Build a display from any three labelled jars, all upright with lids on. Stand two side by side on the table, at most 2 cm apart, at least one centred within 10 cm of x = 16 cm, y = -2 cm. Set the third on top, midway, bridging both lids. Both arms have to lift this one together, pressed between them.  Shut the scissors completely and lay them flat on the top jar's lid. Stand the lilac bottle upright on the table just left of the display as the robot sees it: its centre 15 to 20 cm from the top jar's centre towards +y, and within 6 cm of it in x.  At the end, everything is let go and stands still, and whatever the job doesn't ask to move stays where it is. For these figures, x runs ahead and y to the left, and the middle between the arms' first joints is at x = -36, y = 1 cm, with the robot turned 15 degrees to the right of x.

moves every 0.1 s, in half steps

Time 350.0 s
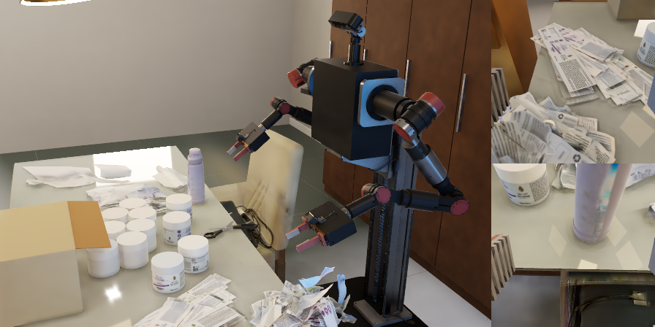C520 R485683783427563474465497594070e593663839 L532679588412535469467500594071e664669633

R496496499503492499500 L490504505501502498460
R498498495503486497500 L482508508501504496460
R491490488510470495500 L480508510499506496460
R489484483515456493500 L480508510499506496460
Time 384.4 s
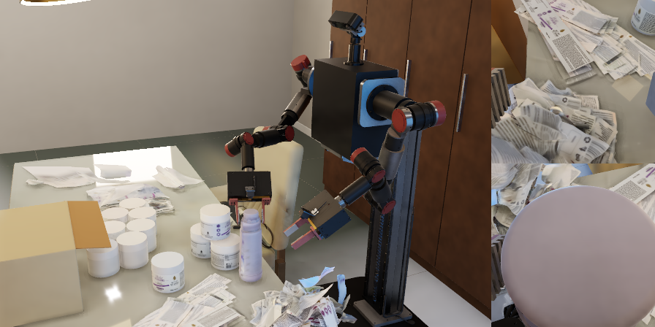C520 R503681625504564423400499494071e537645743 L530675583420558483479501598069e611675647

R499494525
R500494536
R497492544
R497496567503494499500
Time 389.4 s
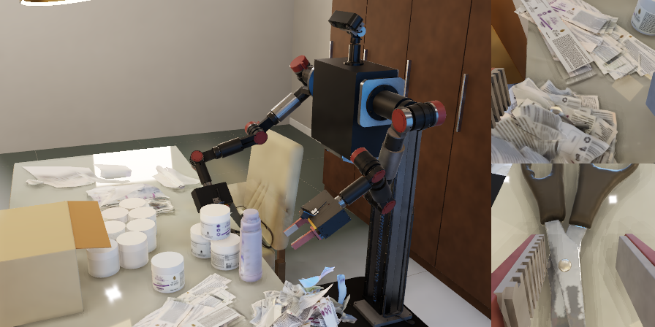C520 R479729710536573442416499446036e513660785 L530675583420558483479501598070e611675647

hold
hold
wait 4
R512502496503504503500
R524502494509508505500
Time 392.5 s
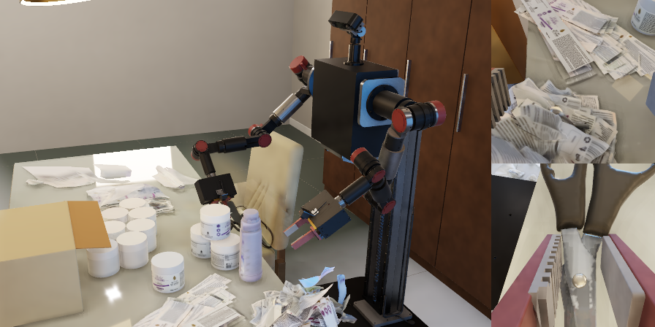C520 R481718709533577446414501448020e517662785 L530675583420558483479501598070e611675647

R497404486
R497384480
R497374478
R495378462499506502500
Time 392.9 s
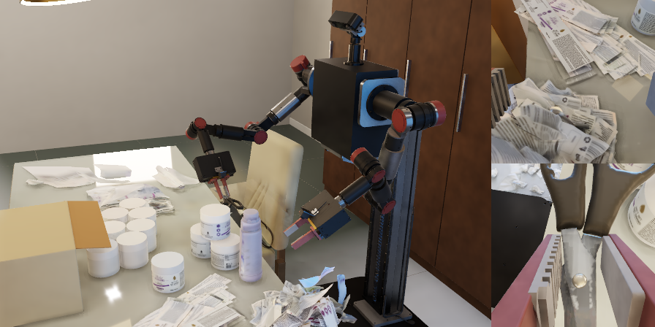C520 R481692704533577445414501450020e513658780 L530675583420558483479501598070e611675647

R492384446499512502500
R488422410497522501500
R484460381499534502500
R486482374500538500500
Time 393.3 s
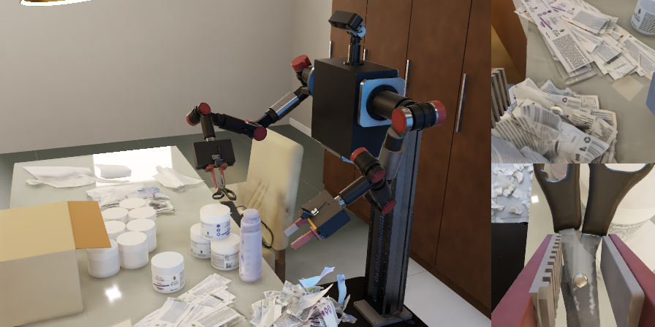C520 R477678683519577439405500470020e512651768 L530675583420558483479501598070e611675647

R487498376500538500500
R490514405499528502500
R494526434499518502500
R499528468498510499500
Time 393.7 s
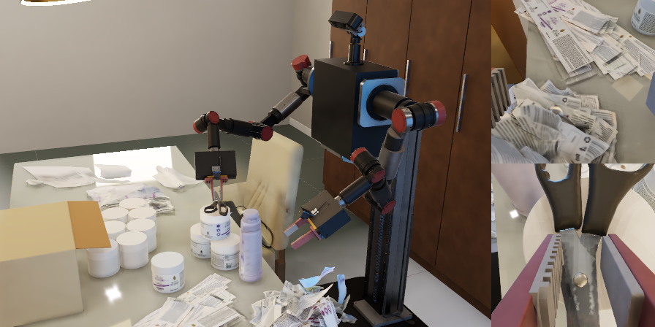C520 R476681664507576436401500488020e517649759 L530675583420558483479501598070e611675647

R502528494
R502522501
R500516500
R498508499
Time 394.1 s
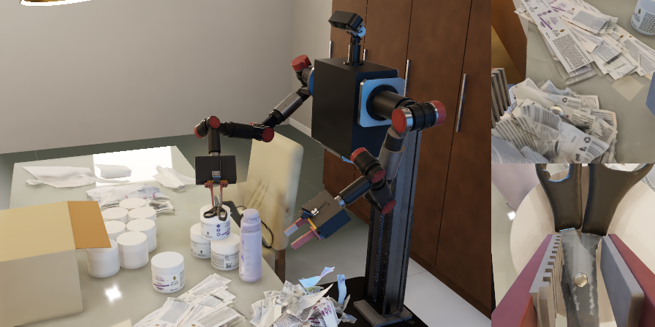C520 R475685664507576435401500489020e518650759 L530675583420558483479501598070e611675647

hold
hold
hold
hold
R500500500500500500528
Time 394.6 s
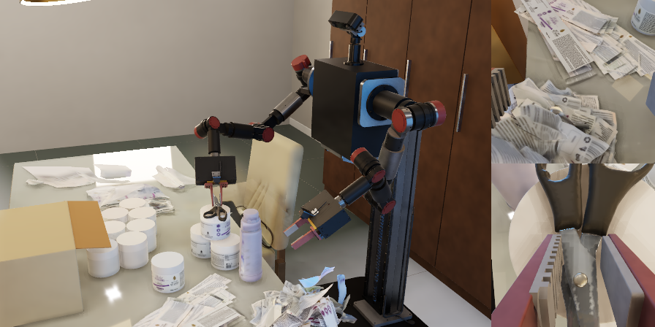C520 R475685664507576435401500489024e518650759 L530675583420558483479501598070e611675647

R500500500500500500528
R500500500500500500519
R502500501500500500507
hold
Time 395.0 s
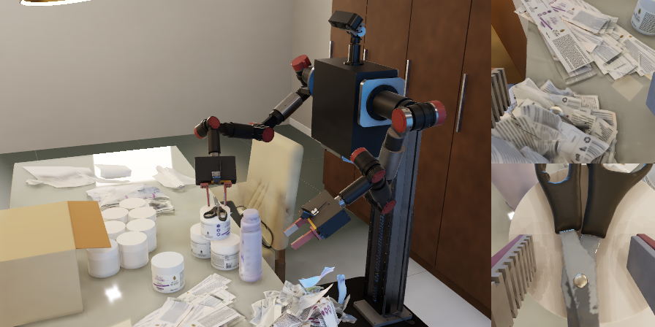C520 R475685664507576435401500489048e518650759 L530675583420558483479501598070e611675647

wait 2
R500498487
R501496475
R503500474
R501498473
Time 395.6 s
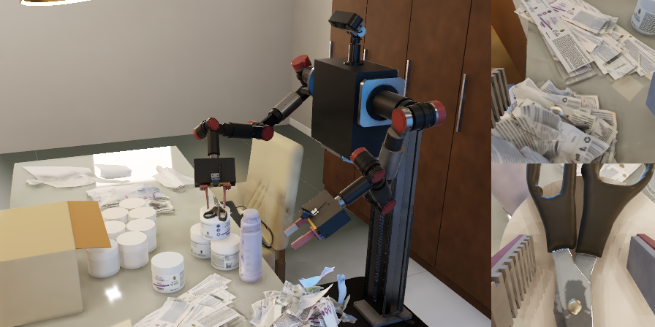C520 R475685660507576435401500490048e517648757 L530675583420558483479501598070e611675647

R500498483500500500495
R499498496500500500495
R500500500500500500492
R502500501500500500492
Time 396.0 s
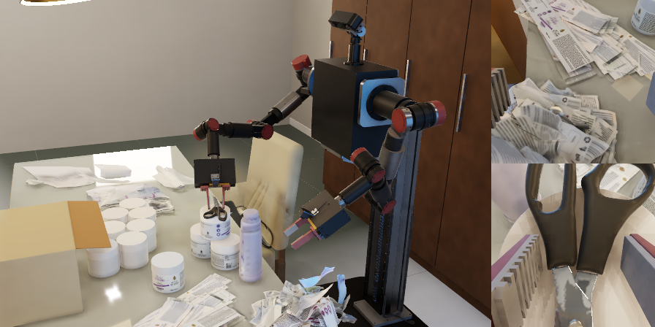C520 R475685659507576435401500490040e517646756 L530675583420558483479501598070e611675647

R502500501500500500492
R500500500500500500492
R500500500500500500492
R500500500500500500495
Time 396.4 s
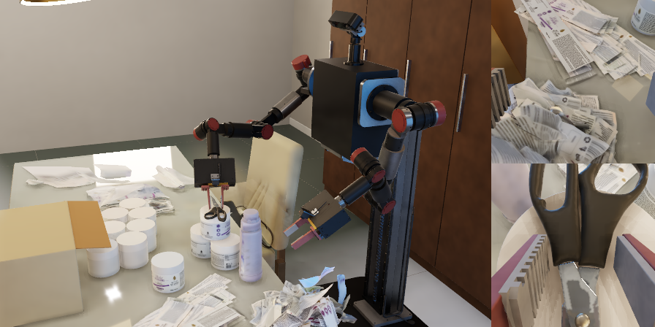C520 R475685659507576435401500490034e517646756 L530675583420558483479501598070e611675647

R500500500500500500492
R500500500500500500495
R500500500500500500492
R500500500500500500495
